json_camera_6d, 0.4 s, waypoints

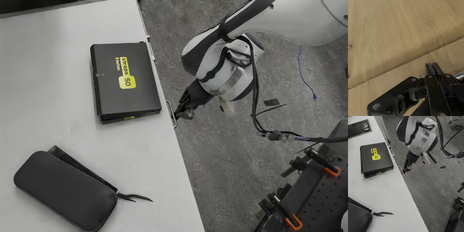R 7 -2 867, -55 53 64, -8 73 -68, 0. Camera 632, 0 -49 -87
{"arm": {"position": [0.007, -0.002, 0.867], "rotation": [0.828, 0.429, 0.361, -0.084, 0.731, -0.678], "gripper": 0.000}}

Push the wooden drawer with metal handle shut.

{"arm": {"position": [-0.014, -0.004, 0.868], "rotation": [0.820, 0.444, 0.361, -0.089, 0.722, -0.686], "gripper": 0.000}}
